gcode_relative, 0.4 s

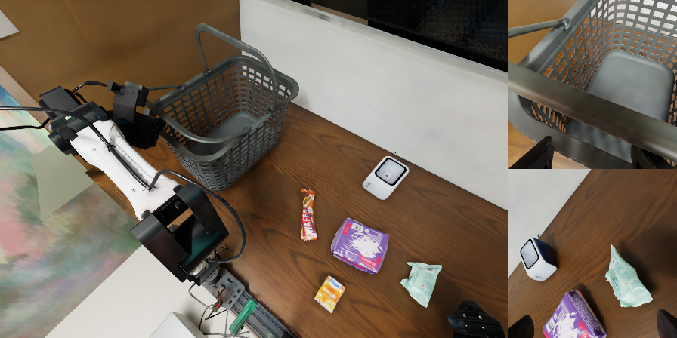R 244 -243 210, 86 1 -51, -35 -71 -61, 75. L 149 536 326, 82 28 -51, 32 -95 1, 49. Camera -30 69 755, 44 36 -83, 63 -78 0

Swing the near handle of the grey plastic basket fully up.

T1 G91 G1 X0.0 Y0.0 Z0.0 A0.0 B0.0 C0.0 S74.8
T2 G91 G1 X58.9 Y-3.7 Z50.4 A0.2 B-0.1 C0.2 S50.3
